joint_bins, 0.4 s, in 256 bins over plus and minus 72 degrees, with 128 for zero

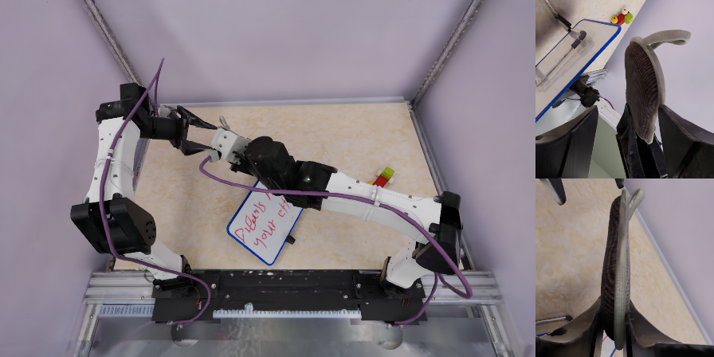R joints 65 95 89 -16 29 -28, 293 92 308, 76 55 -34, 63 -53 57, 12. L joints 9 95 99 -73 54 -48, 342 203 303, 32 -77 -56, 56 -32 76, 55. Camera -108 19 861, 49 4 -87, 0 -100 -4

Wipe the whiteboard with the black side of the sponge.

128 128 128 128 128 122 0 120 126 117 148 125 115 134
